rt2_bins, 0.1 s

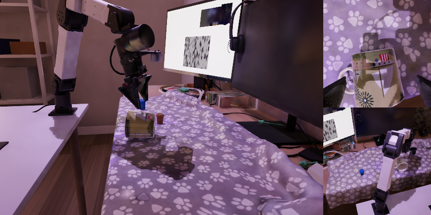R 315 -297 132, 26 -8 -96, -31 -95 -1, 85. Camera 279 -948 295, 14 95 -27, 99 -14 0

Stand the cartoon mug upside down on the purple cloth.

0 131 129 126 130 133 128 0
